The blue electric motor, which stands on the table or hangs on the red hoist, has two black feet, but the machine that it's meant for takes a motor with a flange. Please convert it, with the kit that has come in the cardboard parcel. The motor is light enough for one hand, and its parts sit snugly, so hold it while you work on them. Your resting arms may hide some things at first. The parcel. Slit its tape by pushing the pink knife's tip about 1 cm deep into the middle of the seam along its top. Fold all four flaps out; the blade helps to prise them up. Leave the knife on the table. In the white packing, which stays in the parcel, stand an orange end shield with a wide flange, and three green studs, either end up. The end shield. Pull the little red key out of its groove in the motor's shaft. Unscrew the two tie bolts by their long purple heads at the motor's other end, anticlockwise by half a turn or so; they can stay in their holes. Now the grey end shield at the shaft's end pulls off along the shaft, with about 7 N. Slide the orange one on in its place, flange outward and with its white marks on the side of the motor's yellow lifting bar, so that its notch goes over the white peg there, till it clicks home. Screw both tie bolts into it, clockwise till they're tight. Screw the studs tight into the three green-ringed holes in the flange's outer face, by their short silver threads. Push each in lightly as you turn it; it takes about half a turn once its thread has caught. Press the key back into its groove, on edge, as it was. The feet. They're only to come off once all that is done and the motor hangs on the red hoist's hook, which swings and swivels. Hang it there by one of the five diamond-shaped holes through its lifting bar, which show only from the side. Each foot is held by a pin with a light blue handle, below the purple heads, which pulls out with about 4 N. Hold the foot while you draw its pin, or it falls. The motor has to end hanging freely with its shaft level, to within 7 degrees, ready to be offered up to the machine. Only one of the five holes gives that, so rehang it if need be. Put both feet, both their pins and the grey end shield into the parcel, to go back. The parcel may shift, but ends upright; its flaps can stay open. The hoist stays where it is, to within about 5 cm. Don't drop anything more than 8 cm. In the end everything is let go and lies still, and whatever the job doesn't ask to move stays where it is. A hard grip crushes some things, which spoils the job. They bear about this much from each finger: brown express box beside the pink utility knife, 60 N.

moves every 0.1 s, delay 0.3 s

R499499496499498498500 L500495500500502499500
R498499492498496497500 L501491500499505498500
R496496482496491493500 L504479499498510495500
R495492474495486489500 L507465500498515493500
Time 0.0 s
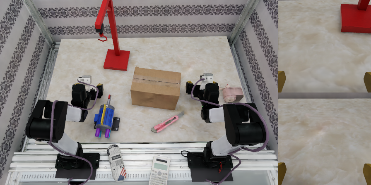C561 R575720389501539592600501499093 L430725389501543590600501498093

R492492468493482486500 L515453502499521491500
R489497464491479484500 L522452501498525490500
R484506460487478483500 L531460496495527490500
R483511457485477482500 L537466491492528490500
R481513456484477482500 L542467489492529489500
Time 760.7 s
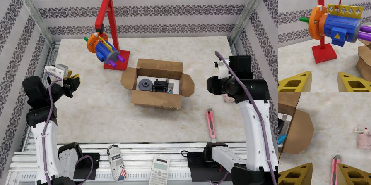C561 R574673357495581558600500509028 L430667367541525588591499458029

hold
hold
hold
hold
hold
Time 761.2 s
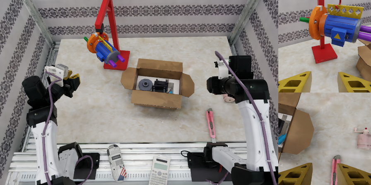C561 R574673357495581558600500509028 L430667367541525588591499458029

hold
hold
hold
L499502500
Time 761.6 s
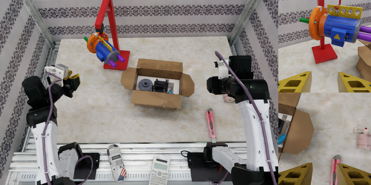C561 R574673357495581558600500509028 L430667367541525588591500458029

done
